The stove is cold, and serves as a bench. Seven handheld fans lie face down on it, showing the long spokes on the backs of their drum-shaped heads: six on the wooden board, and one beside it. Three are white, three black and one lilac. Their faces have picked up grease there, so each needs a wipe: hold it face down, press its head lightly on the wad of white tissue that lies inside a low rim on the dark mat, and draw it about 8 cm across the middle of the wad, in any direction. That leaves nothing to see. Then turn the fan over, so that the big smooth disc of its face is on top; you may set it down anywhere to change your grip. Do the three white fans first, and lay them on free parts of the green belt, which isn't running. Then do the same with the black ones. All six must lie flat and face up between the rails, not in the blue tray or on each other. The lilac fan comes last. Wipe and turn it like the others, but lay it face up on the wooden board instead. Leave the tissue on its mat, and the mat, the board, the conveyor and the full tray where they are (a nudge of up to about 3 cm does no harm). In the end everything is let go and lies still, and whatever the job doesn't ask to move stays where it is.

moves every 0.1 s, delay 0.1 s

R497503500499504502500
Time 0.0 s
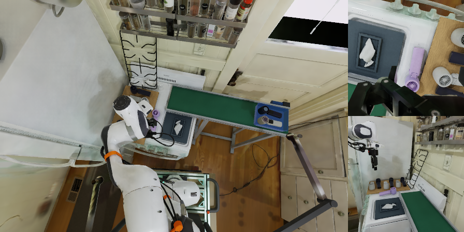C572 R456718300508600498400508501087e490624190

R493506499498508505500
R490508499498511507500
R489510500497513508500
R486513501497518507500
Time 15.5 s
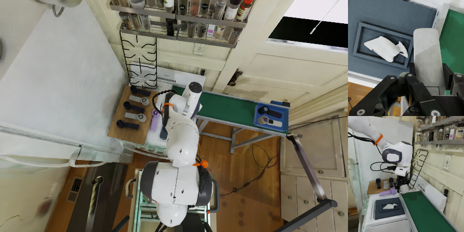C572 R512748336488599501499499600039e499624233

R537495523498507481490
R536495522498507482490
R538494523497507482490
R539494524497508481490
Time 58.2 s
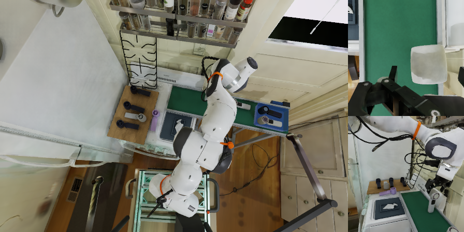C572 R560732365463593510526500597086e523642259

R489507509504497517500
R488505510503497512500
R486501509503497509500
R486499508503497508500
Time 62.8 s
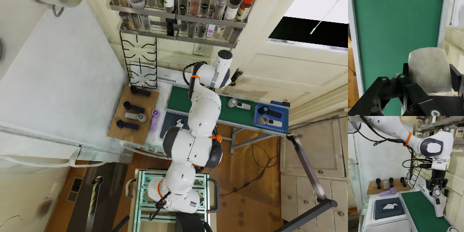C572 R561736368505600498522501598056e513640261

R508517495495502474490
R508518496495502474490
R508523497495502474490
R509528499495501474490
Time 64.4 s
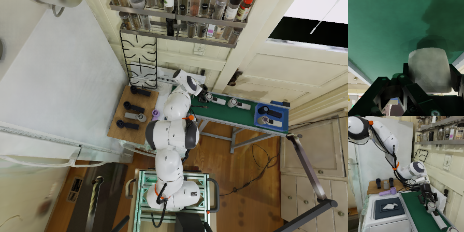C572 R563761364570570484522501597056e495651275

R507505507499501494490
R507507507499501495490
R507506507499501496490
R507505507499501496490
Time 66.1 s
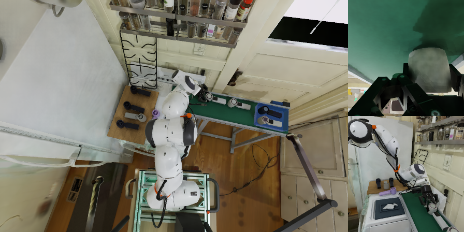C572 R564763365573565482524501597056e494655278

R502479501501500506516
R500456500503500512510
R485442497504500519500
R468434490505500524500
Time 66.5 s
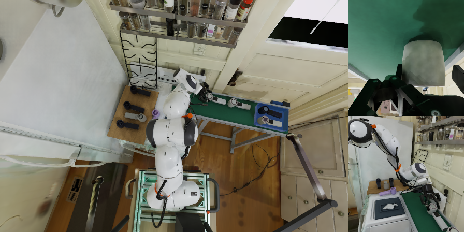C572 R567759367572567482524500597072e495654277

R451450484505499524500
R440469477503499522500
R437488472502498519500
R437499471501498517500
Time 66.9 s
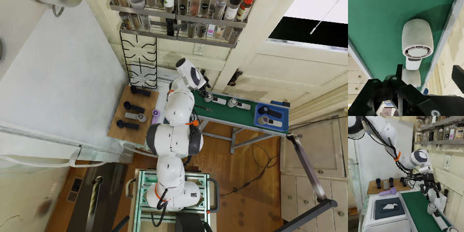C572 R558745368559580487525498597072e497644268

R438502471501498516500
R442501473501499516500
R441498474503499516495
R441496475503499516495
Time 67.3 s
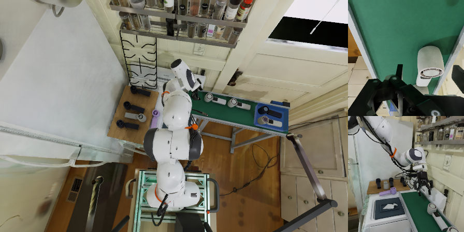C572 R544747363549586487525500597071e496639263

R442495475504498515495
R441495475504498515500
R440495475504498515500
R442495475503498515500
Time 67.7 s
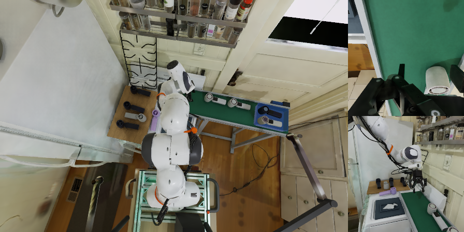C572 R528747360538592490525500597066e495635258

R442495474503499515500
R441495474504498515500
R443495475504498515500
R443495474504498515495
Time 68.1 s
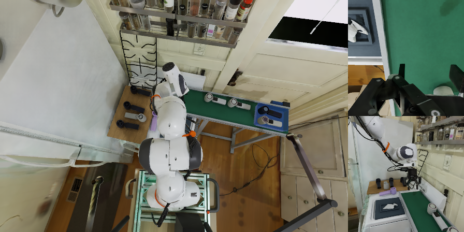C572 R514748357527596493525500597066e494633253

R443494474504498515495
R445494474503498514500
R444494474503498514500
R444494474504499514500
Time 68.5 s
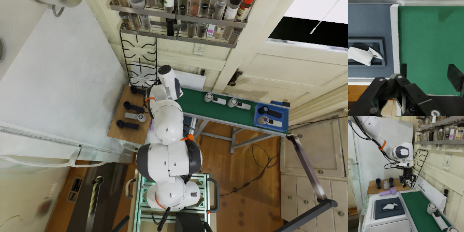C572 R501748354517598495525501597061e493630249

R446494475504499514500
R446494474504499514500
R446494474504498514500
R448493474504498514500
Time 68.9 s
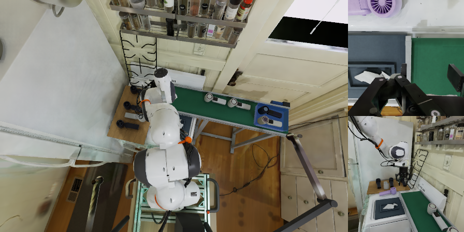C572 R487749351506600497525501597061e492629246

R447493474504499514500
R447493474504499513500
R450493474504499513500
R449494474504499513494
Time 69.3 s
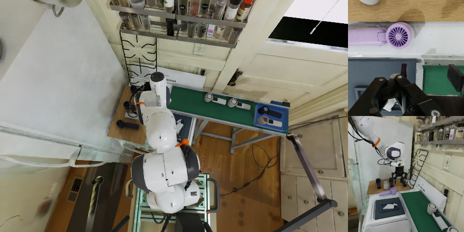C572 R472749348495600500524501597061e491628243

R449494474504499513494
R452494475504499512500
R452495475504499513500
R452497475505500513500
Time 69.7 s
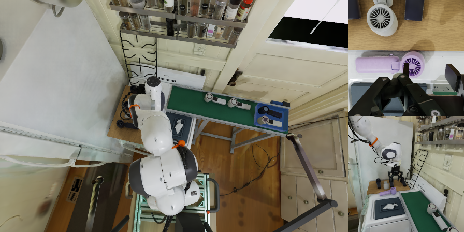C572 R456750344482598502524502597055e489627241

R454498475505500512500
R455502475504500512500
R457505475504500512500
R461506477504500511500
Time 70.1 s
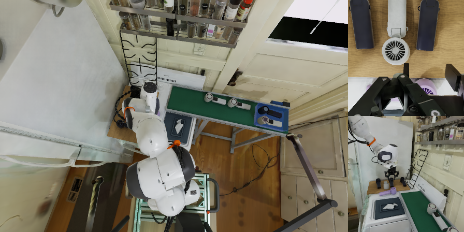C572 R442752340470595505524502597055e487627240

R473505481504500508500
R478507484503500507495
R481508487503500506495
R482509488503500506500
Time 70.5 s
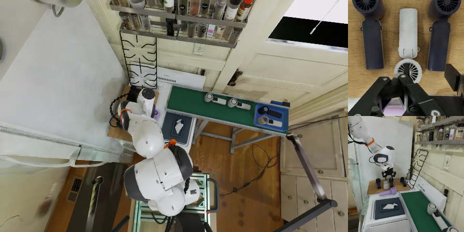C572 R434754337464593507523501597052e486627240

R484509489502500505500
R486507489502500504500
R489505490502500504500
R490504490502500504500
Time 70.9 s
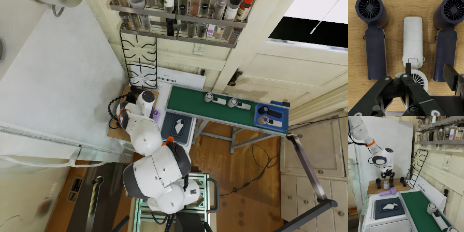C572 R430757336460591508523502597050e485628241

R491503490502500503500
R491503490502500503500
R492503491502501503500
R494502491
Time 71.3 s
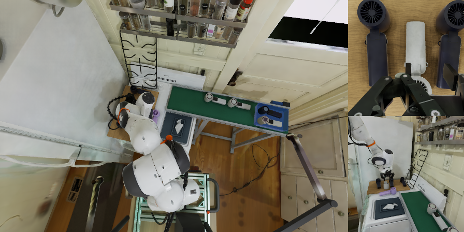C572 R427758335457590509523502597050e484628243

R497500492
R499499492
R499498492
R499498492
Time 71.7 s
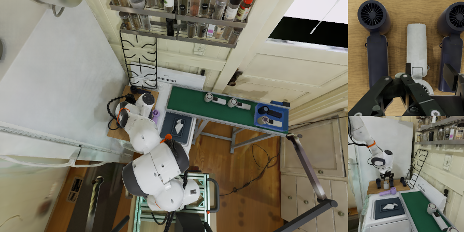C572 R426759335456589509523502597050e484628243

R499498492
R500498492
R501497493
R502495495
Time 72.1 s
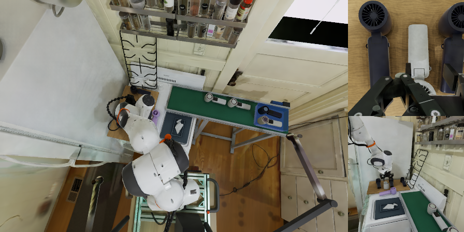C572 R426760334456589510523501597050e483628243

R502494497
R501495498
R500497499
hold
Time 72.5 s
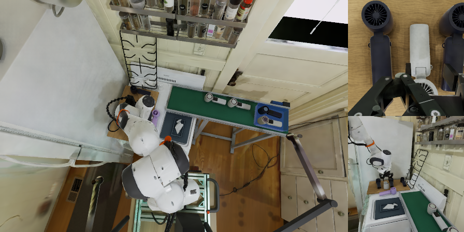C572 R426758333456589511524500597050e484628241

hold
hold
hold
hold
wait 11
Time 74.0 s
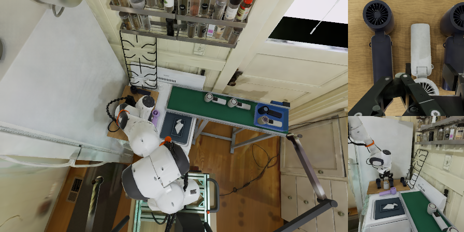C572 R426758333456589510523500597050e484628241

hold
hold
hold
hold
hold
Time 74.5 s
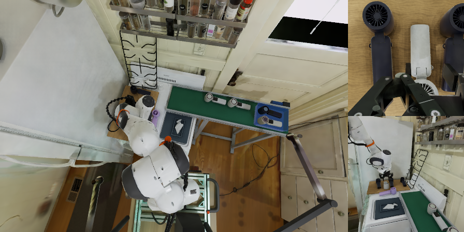C572 R426758333455589510524501597050e483628242

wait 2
R495514501
R489528502
R485537503
R487531505
R492521505
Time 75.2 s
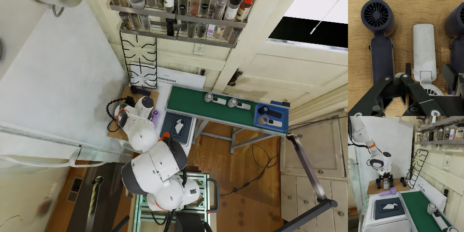C572 R423764332455589509524503597050e482630245

R496509506503499499500
R499501506504499500500
R499498505504499500500
R500498504504499500500
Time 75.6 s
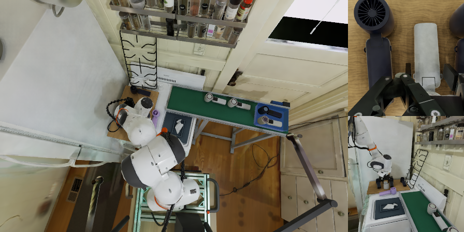C572 R422768333455589508524503597050e481632250

R495511503
R489524502
R490525501
R492522502
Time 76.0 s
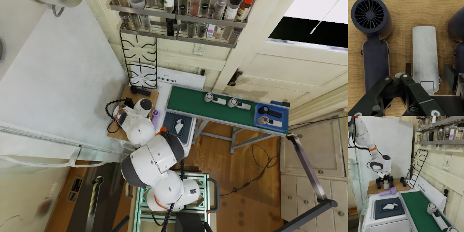C572 R420770334455589511524500597050e480633251

R496514504499500499460
R498506504500500500460
R499501504500500500460
R500501502500500500461
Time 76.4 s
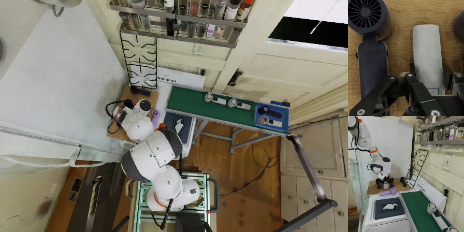C572 R419774334456589510523501597039e479635254

R500501502500500500461
R500501502500500500461
hold
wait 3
R501478500
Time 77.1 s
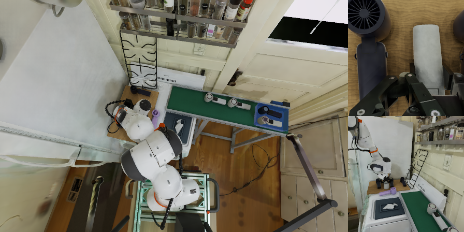C572 R418774335455589510524501597039e479635254

R501456500
R505436497
R509421490499499501490
R523431480500498502490
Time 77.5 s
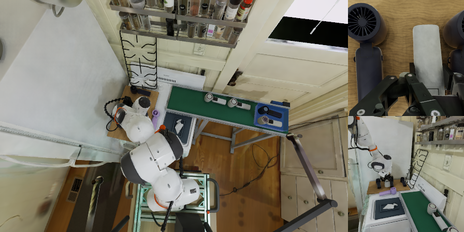C572 R418767338455589511523500597039e480633251

R537449470499496503490
R543470465499496502490
R549485463499494503490
R549492463499494504490
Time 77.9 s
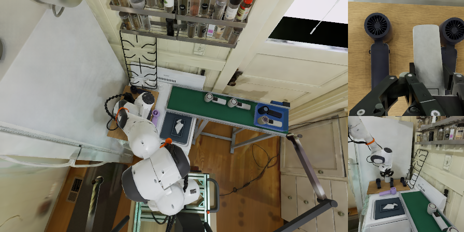C572 R425753335453587510520499598039e484627239

R545494465499494504490
R545493466500494505490
R544491466500494506490
R541490467500494506490
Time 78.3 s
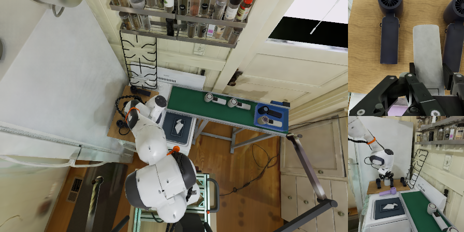C572 R440754328449586506513500599039e489624233

R542490467500494506490
R542490467500494506490
R539490468500494506490
R540490467500494506490
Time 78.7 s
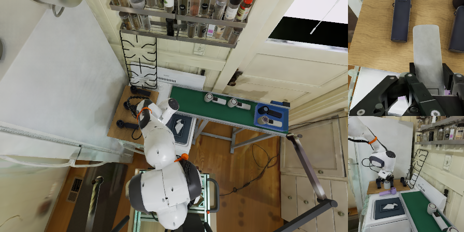C572 R451754323445584504508501600039e492623229

R541491466500493506490
R540491467500494505490
R541492466500493505490
R542493465500493505490
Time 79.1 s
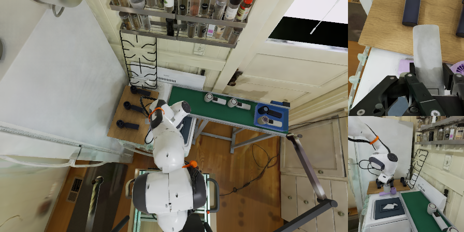C572 R463754317441581501502500600039e495623227

R539493466500493505490
R538499467499493505490
R537506468499493505490
R532509470499494504490
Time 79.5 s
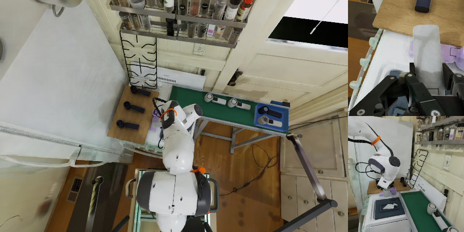C572 R476755311437578498496500600039e498622226

R523521475499495503490
R515528480498496503490
R508532483498496502490
R504529487498497502490
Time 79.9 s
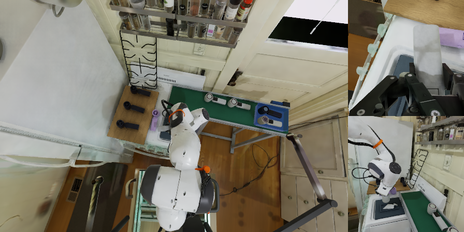C572 R483760306436576496492499600039e500623229

R502518493
R501508497
hold
R501496501
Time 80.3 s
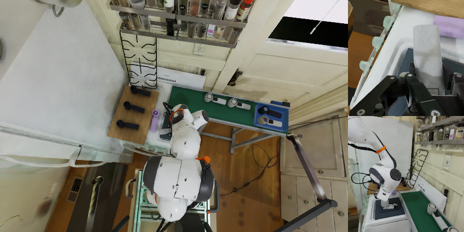C572 R484767303435576492489501599039e501625236

R500495500
R500496499
R500502498
R499507497
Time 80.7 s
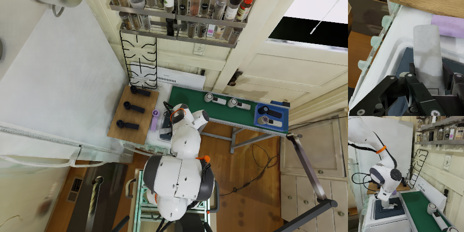C572 R484767304435576493490500599039e501625236

R498511497
R498514496
R498515496
R498515497
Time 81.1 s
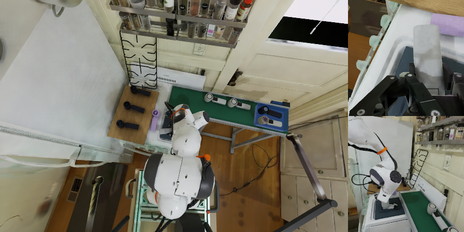C572 R484769304434575494491500600039e501626238

R498514498
R499513499
R499510499
R499507500
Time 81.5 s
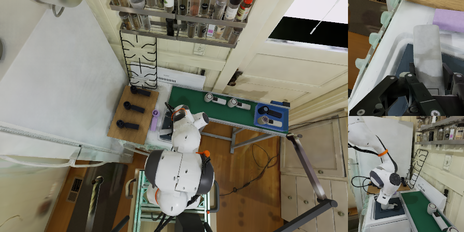C572 R484772303434575494491500600039e501627240

R499506500
R499506500
R499506500
R499506500
R500505500
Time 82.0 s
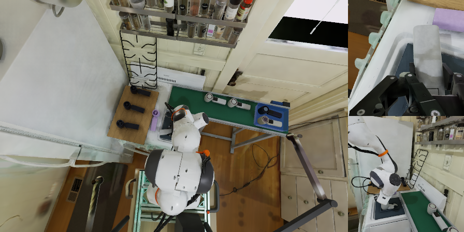C572 R484773303434575494491500600039e501627241

R500504500
R501503500
hold
hold
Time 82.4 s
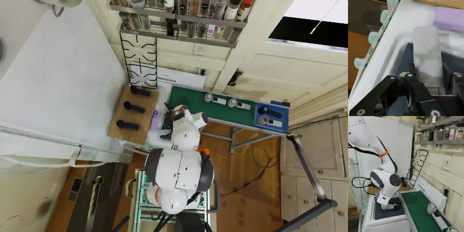C572 R484774303434575493490500600039e501627242

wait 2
R502499500
R504500505500501503490
R506501510499501506490
R506501517499500506490
R507501524499500505490
